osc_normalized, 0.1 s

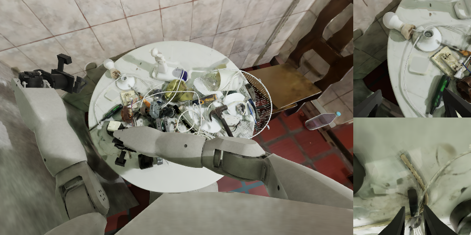R 337 283 54, 5 12 -99, 27 96 13, 21. L 590 484 248, 56 -24 -79, -40 -92 0, 72. Base. Head 0 69. Camera 160 58 914, 35 -1 -94, -1 -100 0

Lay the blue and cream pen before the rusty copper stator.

[0.013, -0.035, 0.169, 0.008, -0.002, -0.002, 0.53, 0.000, 0.000, 0.000, 0.000, 0.000, 0.000, -0.61, 0.000, 0.000, 0.000, 0.000, 0.000]
